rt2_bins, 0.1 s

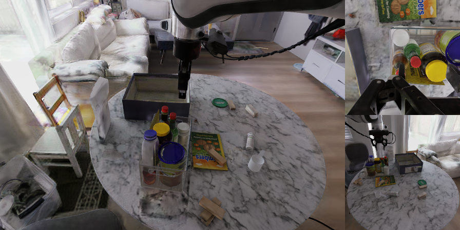R 733 90 283, -1 0 -100, -70 72 0, 62. Camera 364 449 595, 59 -51 -63, -63 -78 5

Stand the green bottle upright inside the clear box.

0 128 128 128 128 128 128 78
